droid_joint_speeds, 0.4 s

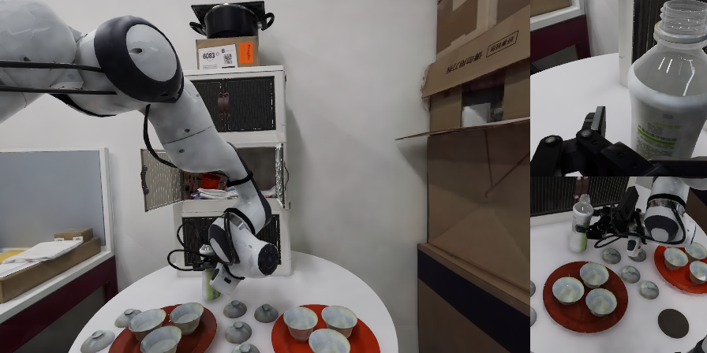R joints -7 44 -4 -111 100 112 27, 650 91 130, 43 85 -31, 89 -46 -2, 87. Camera 25 -382 459, 92 37 -6, 37 -93 -4

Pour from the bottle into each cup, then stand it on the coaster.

[-0.01, 0.01, 0.00, 0.01, -0.02, -0.01, 0.00, 0.46]
